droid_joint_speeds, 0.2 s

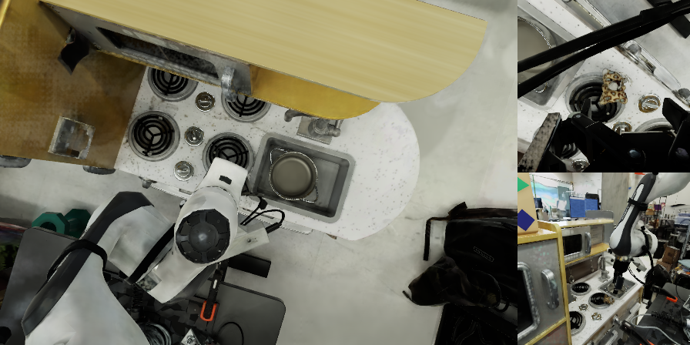R joints -15 36 8 -131 17 172 -64, 531 -51 119, 11 11 -99, -64 77 1, 84. Camera 575 -135 887, 4 1 -100, 32 -95 0

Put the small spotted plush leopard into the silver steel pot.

[0.00, -0.01, 0.00, 0.00, 0.00, -0.01, 0.00, 0.00]
